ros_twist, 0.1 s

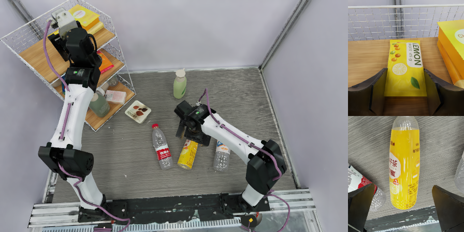R 269 -93 113, 18 -8 -98, -36 -93 1, 88. L 560 362 430, 74 68 -1, 68 -74 0, 56. Camera -1 3 922, 44 -2 -90, -5 -100 0

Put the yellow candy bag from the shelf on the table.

right_twist: {linear: {x: -0.041, y: 0.038, z: -0.116}, angular: {x: 0.19, y: 0.42, z: -0.03}}
right_gripper: {position: 0.088}
left_twist: {linear: {x: -0.011, y: -0.014, z: 0.046}, angular: {x: 0.08, y: -0.08, z: -0.02}}
left_gripper: {position: 0.015}
